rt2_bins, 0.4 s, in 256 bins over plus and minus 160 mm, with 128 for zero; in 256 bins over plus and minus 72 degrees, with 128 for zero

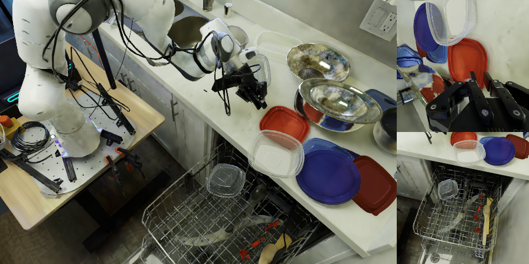R 512 -482 74, 8 -70 -71, -8 71 -71, 21. Camera -112 -733 812, 42 38 -82, 67 -74 0

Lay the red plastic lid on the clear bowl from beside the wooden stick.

0 131 124 104 128 128 130 192
